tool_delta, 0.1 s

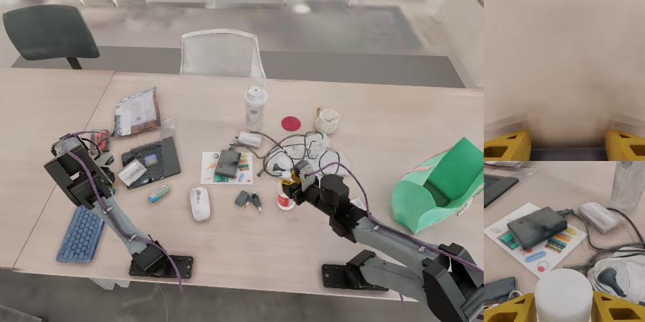R 145 751 399, -62 33 71, 76 2 65, 27. L -540 900 453, 0 100 -6, 100 0 -8, 42. Camera 912, 0 85 53, 100 0 0

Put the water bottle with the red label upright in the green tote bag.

R496504499498498500477 L447499504500495504500
